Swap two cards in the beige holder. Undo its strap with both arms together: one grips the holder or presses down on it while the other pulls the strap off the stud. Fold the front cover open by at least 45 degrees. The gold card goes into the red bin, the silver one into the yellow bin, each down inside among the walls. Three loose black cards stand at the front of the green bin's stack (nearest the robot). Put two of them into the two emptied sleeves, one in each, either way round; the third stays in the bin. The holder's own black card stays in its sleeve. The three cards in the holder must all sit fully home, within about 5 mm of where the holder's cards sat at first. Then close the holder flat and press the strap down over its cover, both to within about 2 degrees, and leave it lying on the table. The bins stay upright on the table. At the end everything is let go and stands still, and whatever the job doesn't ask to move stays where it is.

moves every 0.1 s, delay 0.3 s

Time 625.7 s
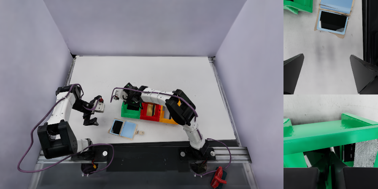C559 R487736373469590530519475595000 L442708335568573497496500400090

R499500502
R499500502
R499500502
R499500502
R499500502
R499500502
R499500502
R499500502
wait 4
R500500499
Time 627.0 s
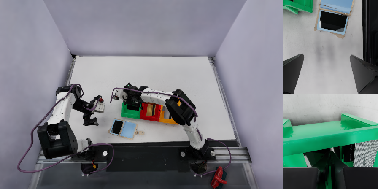C559 R486736374468590531519475595000 L442708335568573497496500400090

R500500498
R499500496
R499500495
R499500494
R499500493
R499500492
R499500490
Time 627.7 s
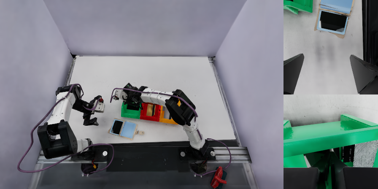C559 R486736374468589532519473594000 L442708335568573497496500400090

R498500489
R498500488
R498500488
R498500488497499500500
